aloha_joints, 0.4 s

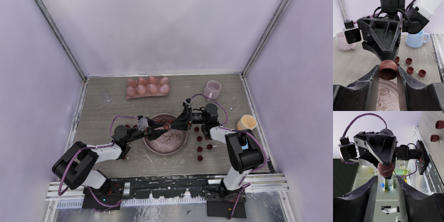R joints 18 102 46 55 -74 89, 278 -33 218, -4 100 0, 0 0 -100, 32. L joints -33 85 24 75 39 -8, 258 11 224, 30 -93 18, -95 -31 -1, 29. Camera -105 -13 1002, 50 2 -86, 5 -100 0
[-0.577, 1.485, 0.419, 1.310, 0.677, -0.143, 0.32, 0.310, 1.787, 0.803, 0.965, -1.300, 1.545, 0.36]

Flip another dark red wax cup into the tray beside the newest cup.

[-0.576, 1.486, 0.419, 1.302, 0.681, -0.142, 0.26, 0.310, 1.787, 0.803, 0.962, -1.300, 1.545, 0.36]
